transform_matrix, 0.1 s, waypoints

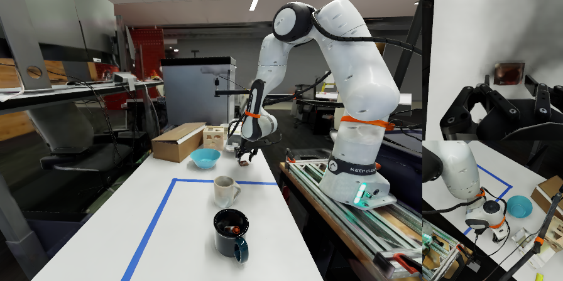R 257 -391 21, 3 -17 -98, 98 22 0, 68. Camera 498 482 496, -5 -93 -36, -100 6 -1
matrix: -0.214 0.976 0.034 0.257 0.961 0.216 -0.172 -0.391 -0.175 -0.004 -0.985 0.021; gripper: 0.068

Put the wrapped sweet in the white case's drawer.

matrix: -0.222 0.974 0.039 0.263 0.959 0.225 -0.170 -0.397 -0.175 0.000 -0.985 0.011
